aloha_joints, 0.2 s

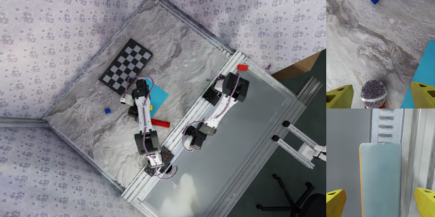R joints 102 100 59 -30 2 7, -70 53 35, -3 31 -95, 100 8 0, 76. L joints -42 116 90 -74 -32 -64, 319 146 97, 24 50 -83, 41 -83 -38, 62. Camera 113 105 1087, 7 -8 -99, -78 -63 0
[-0.734, 2.022, 1.578, -1.291, -0.555, -1.116, 0.67, 1.780, 1.753, 1.023, -0.529, 0.028, 0.123, 0.82]

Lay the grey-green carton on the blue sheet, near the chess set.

[-0.534, 2.012, 1.674, -1.267, -0.313, -0.510, 0.67, 1.780, 1.785, 0.997, -0.529, 0.028, 0.122, 0.81]
